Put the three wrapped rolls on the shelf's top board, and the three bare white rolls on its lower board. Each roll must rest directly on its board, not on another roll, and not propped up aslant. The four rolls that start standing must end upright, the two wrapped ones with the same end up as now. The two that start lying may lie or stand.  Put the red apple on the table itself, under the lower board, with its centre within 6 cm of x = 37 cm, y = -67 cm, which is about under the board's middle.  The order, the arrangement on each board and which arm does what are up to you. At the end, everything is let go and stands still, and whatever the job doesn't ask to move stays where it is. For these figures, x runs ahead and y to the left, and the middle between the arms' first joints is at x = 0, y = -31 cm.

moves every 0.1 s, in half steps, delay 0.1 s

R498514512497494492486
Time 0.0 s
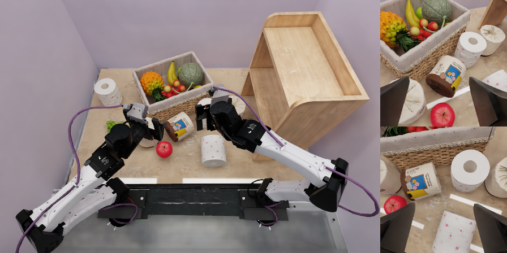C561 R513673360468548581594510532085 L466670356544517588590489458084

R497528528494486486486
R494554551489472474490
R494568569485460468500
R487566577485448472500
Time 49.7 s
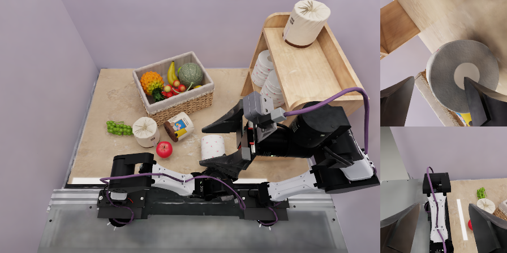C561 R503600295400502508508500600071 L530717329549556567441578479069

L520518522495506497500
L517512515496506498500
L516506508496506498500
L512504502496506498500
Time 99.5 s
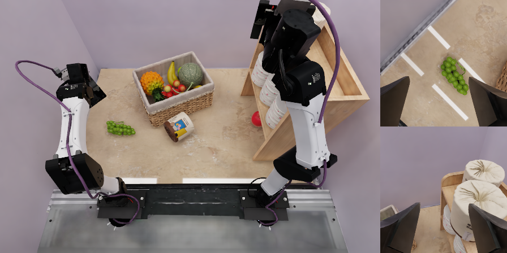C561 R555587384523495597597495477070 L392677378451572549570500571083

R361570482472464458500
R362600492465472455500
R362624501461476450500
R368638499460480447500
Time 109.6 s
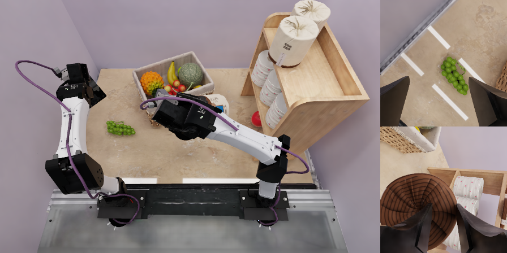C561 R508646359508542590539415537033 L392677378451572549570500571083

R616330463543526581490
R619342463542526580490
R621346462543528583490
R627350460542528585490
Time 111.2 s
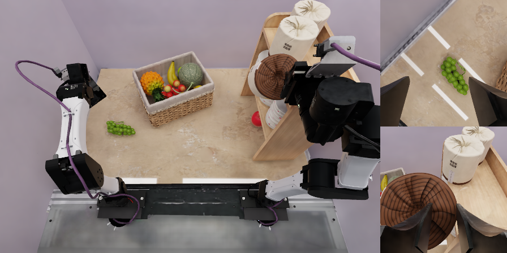C561 R561594342508506599599493492033 L392677378451572549570500571083

R505484498505502512490
R507490499504502509490
R508494497502502505490
R504498500
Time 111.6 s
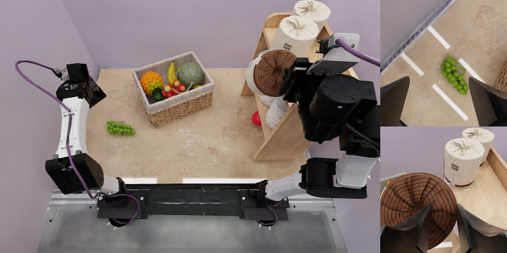C561 R561592342510505599600499490033 L392677378451572549570500571083

hold
R497504501
R495506502
R495506502
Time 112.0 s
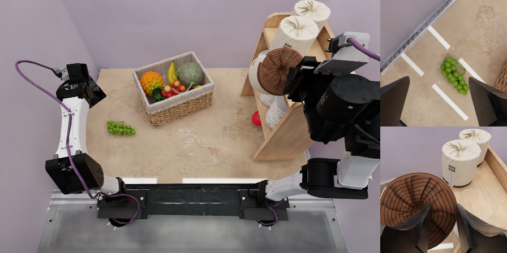C561 R562591342510504599599501490033 L392677378451572549570500571083

R496504500
hold
hold
hold
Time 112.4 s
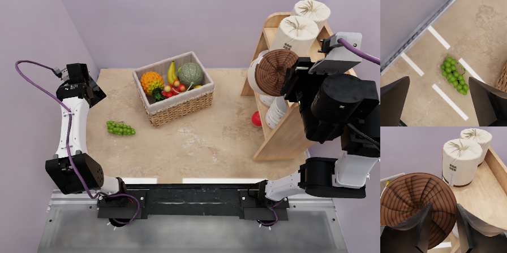C561 R561592342510505599599497490033 L392677378451572549570500571083

hold
hold
hold
R524498501501508503490
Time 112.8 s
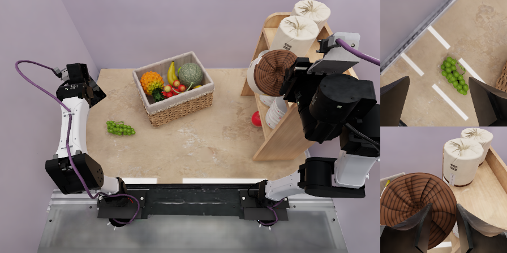C561 R561592342510505599599498490033 L392677378451572549570500571083

R547498504502516501490
R569496506502526501490
R581496508502530501490
R577492508502530501490
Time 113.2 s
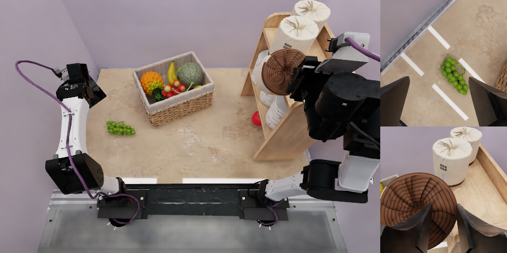C561 R568592343519505598598499481033 L392677378451572549570500571083

R568494513501528498490
R557496516500524496490
R555496520500522496490
R552494522500518496490
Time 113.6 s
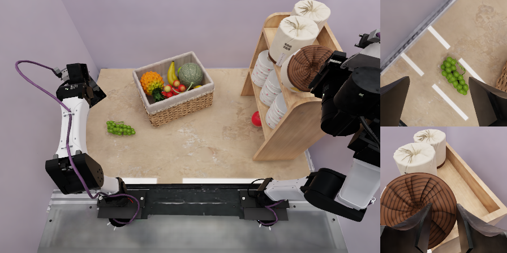C561 R584592343540505592592500460033 L392677378451572549570500571083

R548492525502516496490
R536496530500508500490
R523500534497502501490
R506506537495494504490
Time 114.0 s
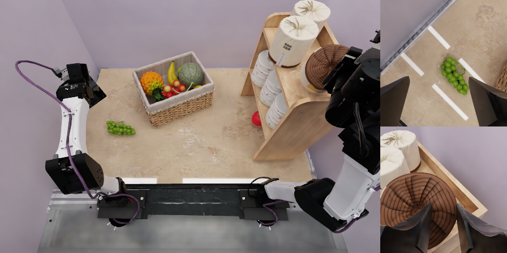C561 R596593343555507583584499445033 L392677378451572549570500571083

R495512531494490508490
R489518526495490506490
R489516517498490504490
R494508508503494504490
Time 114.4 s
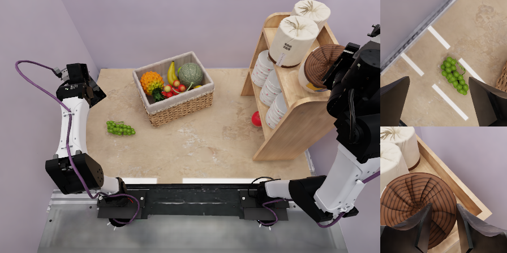C561 R597596347553513584584497447033 L392677378451572549570500571083

R496500503505496503490
R496500507
R498502512
R498500512
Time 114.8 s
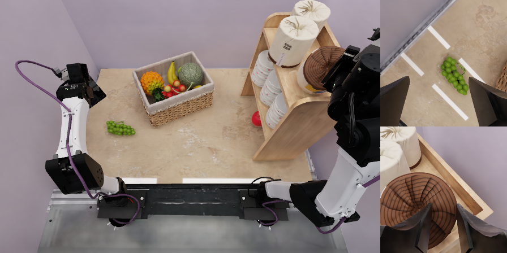C561 R596596346552512584585499448033 L392677378451572549570500571083

R498500512
R498498512
R498498512
R498498512
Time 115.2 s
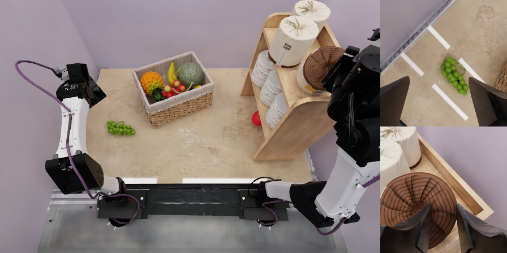C561 R596597346552512585585499448033 L392677378451572549570500571083

R498498508
R499498506
R499498502
hold
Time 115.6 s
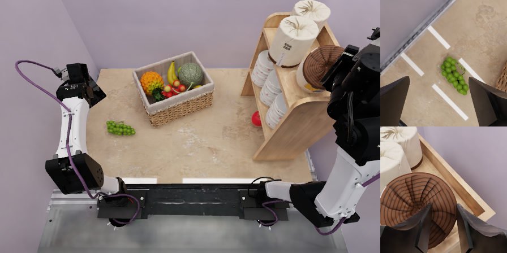C561 R596597347552512585586500448033 L392677378451572549570500571083

hold
hold
hold
hold
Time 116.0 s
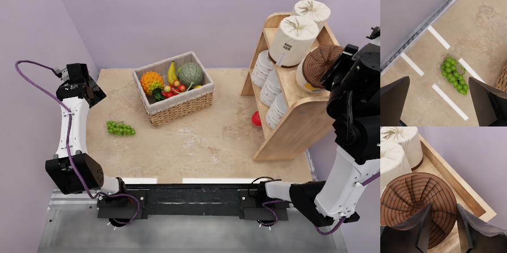C561 R596597348551512585586500448033 L392677378451572549570500571083

hold
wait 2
R505500496498502499539
R508500493498502499539
R513500496498500499536
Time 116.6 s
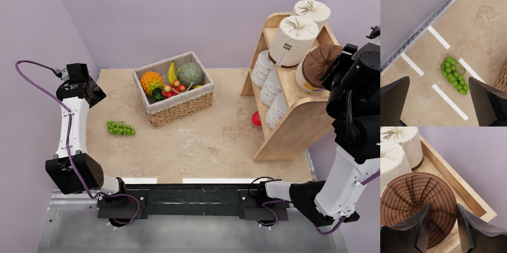C561 R596596348551512585586500448051 L392677378451572549570500571083

R517500493
R520504506
R515504519496494498500
R515504532496494498500
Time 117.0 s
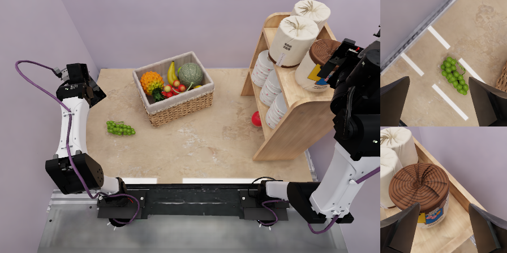C561 R600596349554511583584501445071 L392677378451572549570500571083

R514504539496492498500
R508498531495492497500
R505492521497494496500
R489472492504494493500
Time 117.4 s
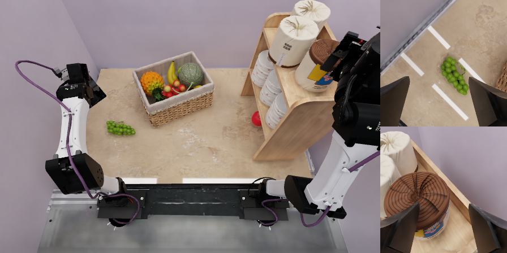C561 R603596355553511584584501446071 L392677378451572549570500571083

R477460461510496489500
R470450441514498487500
R468450436513502484500
R471458442508508484500
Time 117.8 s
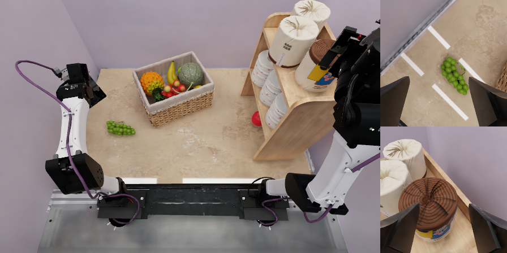C561 R598591354548505587588501452071 L392677378451572549570500571083

R476468451504512484500
R480486460499518488500
R482496466495522493500
R484508469495524497500
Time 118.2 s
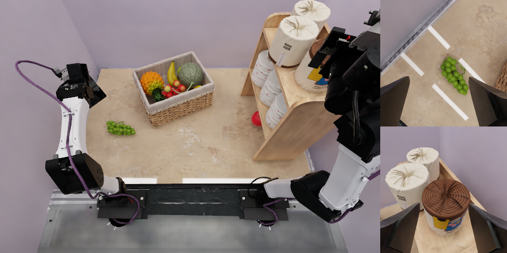C561 R587585351542498591591499458071 L392677378451572549570500571083

R486514475493526501500
R492520480493526501500
R496518482495524502500
R504516484494520499500
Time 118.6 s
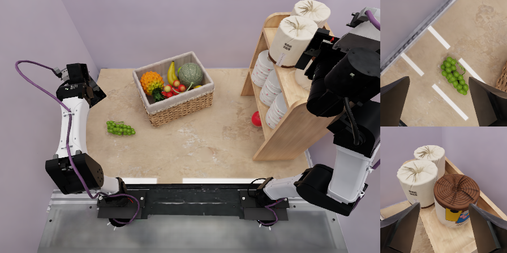C561 R580585350545499589589501455071 L392677378451572549570500571083

R513512484494516499500
R520508483495512497500
R516508486493508496500
R514512487492506494500
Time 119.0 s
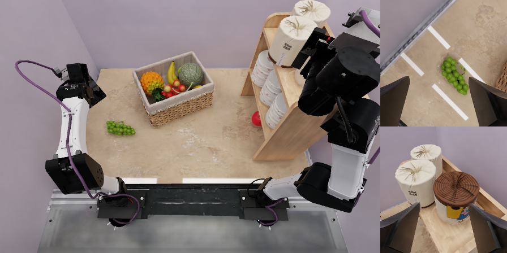C561 R580586349550499586586503450071 L392677378451572549570500571083

R513512489492504494500
R509514491491504491500
R505512494493502492500
R503510495495500493500
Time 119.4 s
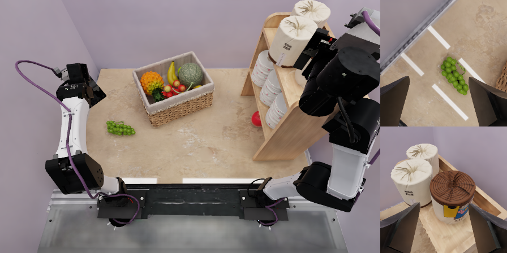C561 R581586348552500585585502448071 L392677378451572549570500571083

R501506498496500495500
hold
hold
hold
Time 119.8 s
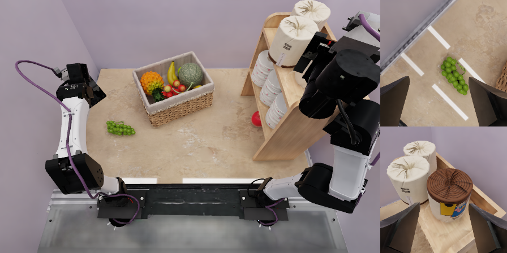C561 R581587348552501585585499448071 L392677378451572549570500571083

hold
hold
hold
hold
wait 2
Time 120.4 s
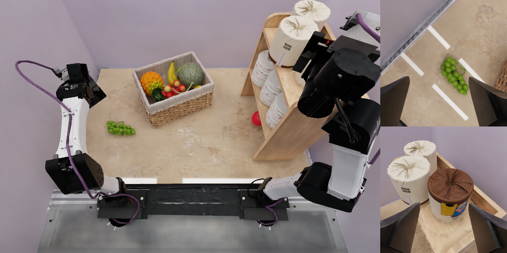C561 R581587348553501585585498448071 L392677378451572549570500571083

hold
hold
hold
hold
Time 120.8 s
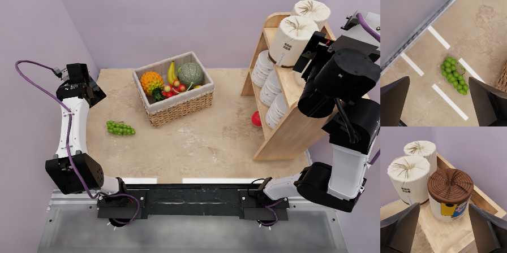C561 R581587348553501585585499448071 L392677378451572549570500571083

hold
hold
hold
hold
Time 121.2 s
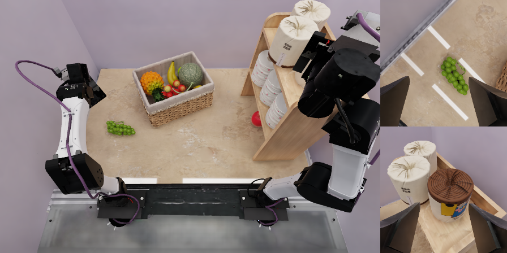C561 R581587348553501585585499448071 L392677378451572549570500571083

done
